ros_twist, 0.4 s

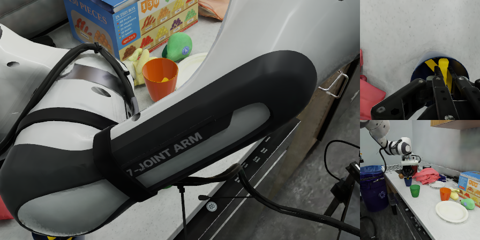R 612 306 72, -2 -1 -100, -91 42 2, 11. Camera 338 438 612, 31 -57 -76, -88 -48 0

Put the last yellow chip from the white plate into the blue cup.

twist: {linear: {x: 0.001, y: -0.001, z: -0.008}, angular: {x: -0.02, y: 0.00, z: 0.00}}
gripper: {position: 0.024}
